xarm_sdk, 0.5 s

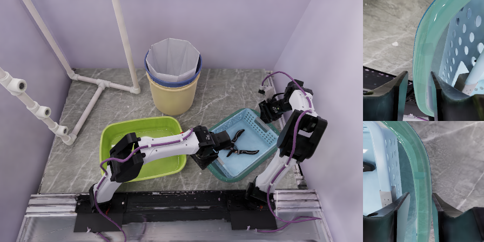R 354 -410 77, 29 38 -88, 57 -81 -16, 31. L 142 -125 82, 20 -8 -98, 59 -78 19, 31. Camera -170 16 954, 51 -4 -86, -2 -100 3
right.set_servo_cartesian([354.1, -409.6, 76.7, -169.6, -26.6, 30.6])
right.set_gripper_position(288)
left.set_servo_cartesian([141.8, -124.6, 81.7, 169.2, -6.5, 38.5])
left.set_gripper_position(291)

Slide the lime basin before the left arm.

right.set_servo_cartesian([354.0, -410.2, 89.1, -169.0, -26.0, 30.0])
right.set_gripper_position(292)
left.set_servo_cartesian([140.2, -123.6, 95.2, 169.5, -6.4, 38.6])
left.set_gripper_position(293)
